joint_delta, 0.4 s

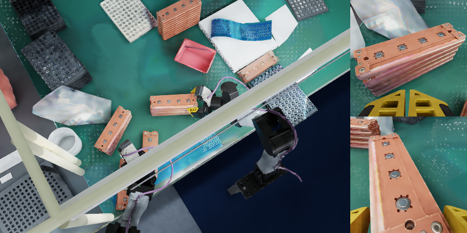R joints -5 103 37 36 -45 -22, 408 -229 79, 67 65 -35, 70 -72 -1, 68. L joints -44 99 46 18 -44 -26, 374 102 101, 90 9 -42, 9 -100 -1, 0. Camera 58 72 1349, 25 -16 -96, -53 -85 0

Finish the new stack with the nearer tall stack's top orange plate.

R501530492545494503474
